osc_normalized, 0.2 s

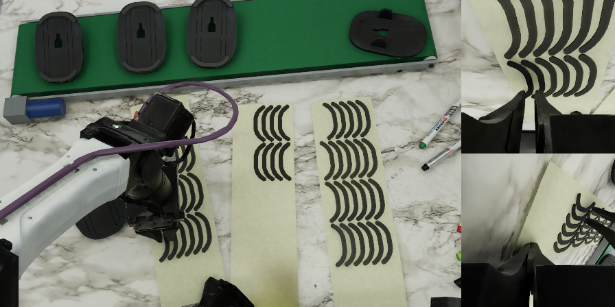R 128 115 14, 35 60 -72, 49 54 69, 0. L 213 189 32, 1 1 -100, 13 -99 -1, 12. Camera 4 0 852, 38 10 -92, 4 -99 -9

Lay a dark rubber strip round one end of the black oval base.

[0.000, 0.000, 0.000, 0.000, 0.000, 0.000, 1.00, 0.000, 0.000, 0.000, 0.007, 0.001, 0.000, 0.72]
